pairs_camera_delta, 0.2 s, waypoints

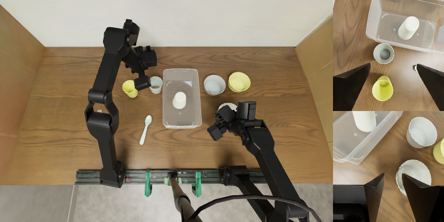R 252 36 699, -13 -18 97, 81 -59 0, 32. L -85 -156 673, 33 26 91, 19 92 -33, 86. Camera 788, 0 -32 -95

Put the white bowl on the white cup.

R: position x=+30 y=+25 z=+13 rotation rx=+2.5 ry=+2.7 rz=+1.2 grip=-1 | L: position x=+0 y=+0 z=+0 rotation rx=+0.0 ry=+0.0 rz=+0.1 grip=+1
